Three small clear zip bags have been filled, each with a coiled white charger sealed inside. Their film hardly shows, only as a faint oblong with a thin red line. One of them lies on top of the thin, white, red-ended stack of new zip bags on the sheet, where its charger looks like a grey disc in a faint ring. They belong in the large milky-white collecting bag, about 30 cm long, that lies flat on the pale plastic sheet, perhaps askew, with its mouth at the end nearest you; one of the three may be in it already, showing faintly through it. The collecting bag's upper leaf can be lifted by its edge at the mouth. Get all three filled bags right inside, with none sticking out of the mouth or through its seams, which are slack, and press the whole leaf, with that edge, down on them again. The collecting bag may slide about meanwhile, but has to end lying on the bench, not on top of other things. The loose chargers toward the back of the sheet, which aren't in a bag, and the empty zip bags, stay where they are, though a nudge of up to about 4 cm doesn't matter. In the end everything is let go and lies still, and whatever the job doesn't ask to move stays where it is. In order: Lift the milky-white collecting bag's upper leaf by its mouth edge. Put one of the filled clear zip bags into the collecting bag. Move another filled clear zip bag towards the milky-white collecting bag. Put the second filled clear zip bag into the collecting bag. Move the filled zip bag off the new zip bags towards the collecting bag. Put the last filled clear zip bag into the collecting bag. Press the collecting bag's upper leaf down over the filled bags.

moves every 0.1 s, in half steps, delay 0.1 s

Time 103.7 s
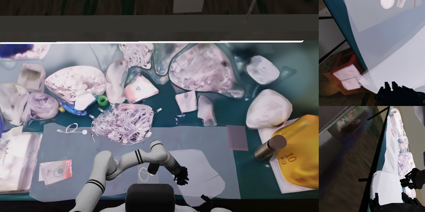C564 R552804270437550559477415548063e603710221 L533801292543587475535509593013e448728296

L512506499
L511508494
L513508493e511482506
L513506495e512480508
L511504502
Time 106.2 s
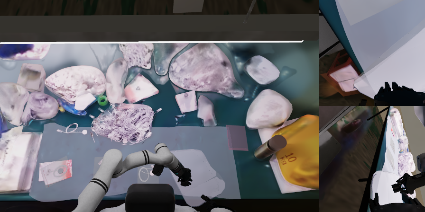C564 R552804270437550559477415548063e603710221 L538809292543587475535509593013e455723296

L500514498
L500512498
L500514498e508492500
L500514498e510490500
L501510504
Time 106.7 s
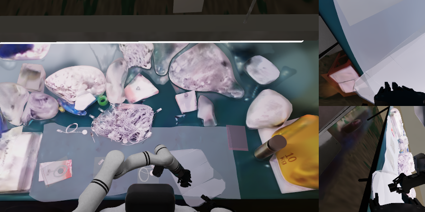C564 R552804270437550559477415548063e603710221 L538812291543587475536509593013e456724296

L501506506
L500504502
L500500500
hold
hold
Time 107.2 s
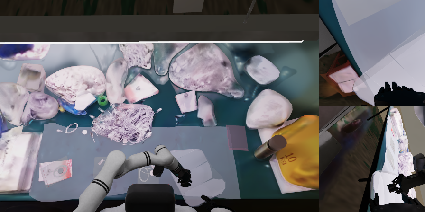C564 R552804270437550559477415548063e602710221 L538813292543586475535509593013e457723295

hold
hold
R505500495509500504500
R508500488518500508500
R503506487518500508500
R498508492514502509500
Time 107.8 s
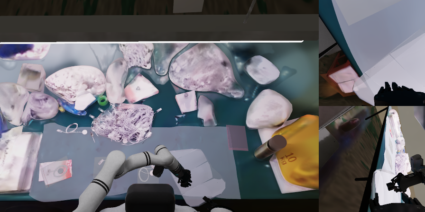C564 R554804269435544562479411541063e600715220 L538813292543587475535509593013e456723295

R496506499508500507500
R492506502
R496510501
R496514499
R494510501
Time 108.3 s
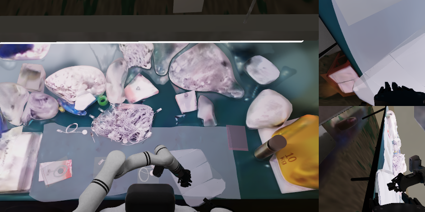C564 R554807268434539564482409537063e597723220 L538813292543587475535509593013e456723296

R493506504
R493504506
R495504505
hold
hold
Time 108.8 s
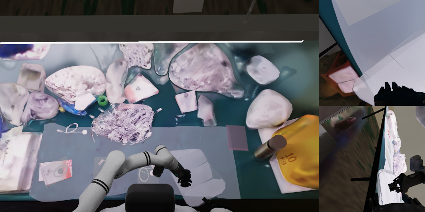C564 R553808269434539564482409537063e596725220 L538813292543587475535509593013e456723296

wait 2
R497500503
R493500508
R494500511
R497500513
R497498513
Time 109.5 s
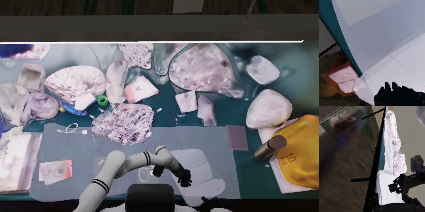C564 R552809270434539564482409537063e596725221 L538813292543587475535509593013e456723296

R497494513
R500500500500500500500
R500500500
hold
hold
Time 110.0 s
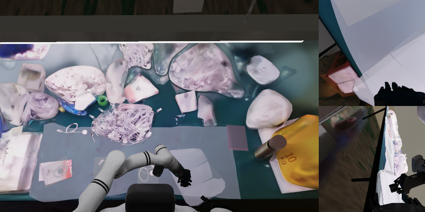C564 R552809271434540564482409538064e596724221 L538813292543587475535509593013e456723296

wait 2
R500494500
R502488500502500502500
R505490497
R503496497
hold
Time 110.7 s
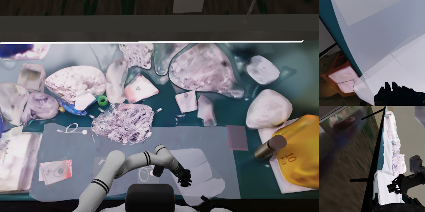C564 R551807271433538564483409537064e597724221 L538813292543587475535509593013e456723296

R501498504
R498500509
R498500511
R497498513
R499496513
